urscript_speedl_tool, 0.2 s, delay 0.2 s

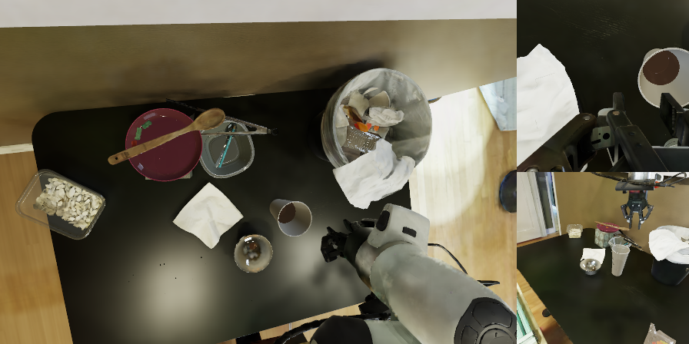R 289 502 -151, 15 99 2, -91 14 -39, 37. Camera 821, 21 98 -5, 98 -21 0

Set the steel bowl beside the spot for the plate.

speedl(in_tool([0.155, 0.134, 0.188, -0.40, -0.02, 0.38]), a=5)
rq_move(151)
